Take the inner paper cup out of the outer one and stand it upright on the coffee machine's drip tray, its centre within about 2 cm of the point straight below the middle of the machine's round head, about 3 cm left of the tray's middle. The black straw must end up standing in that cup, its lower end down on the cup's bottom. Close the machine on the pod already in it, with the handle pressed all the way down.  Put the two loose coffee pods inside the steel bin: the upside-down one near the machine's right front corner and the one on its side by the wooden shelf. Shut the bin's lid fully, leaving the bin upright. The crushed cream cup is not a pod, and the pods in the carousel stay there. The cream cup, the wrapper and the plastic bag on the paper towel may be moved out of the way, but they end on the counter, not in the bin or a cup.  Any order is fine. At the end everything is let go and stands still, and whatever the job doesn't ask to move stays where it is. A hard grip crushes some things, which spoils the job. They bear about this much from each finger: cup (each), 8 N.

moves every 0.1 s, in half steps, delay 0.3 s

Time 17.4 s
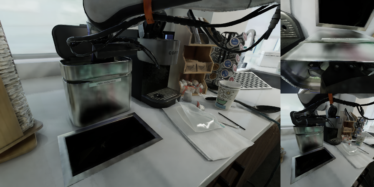C524 R465553377491598516419503441035e573489304

R487504505498494508490
R487496505498494508490
R489494504499494506522
R489496504499494506522
R491498502499494506522
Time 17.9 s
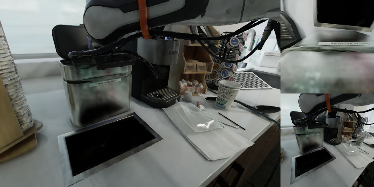C524 R464559378491598516419503441035e572493305

R494500501497496503514
R498502500498498502505
hold
hold
hold
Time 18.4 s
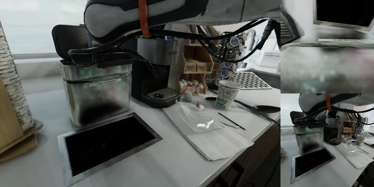C524 R463558378489598515421500439057e572493305

hold
hold
hold
hold
R502478498
R505454495502500502500
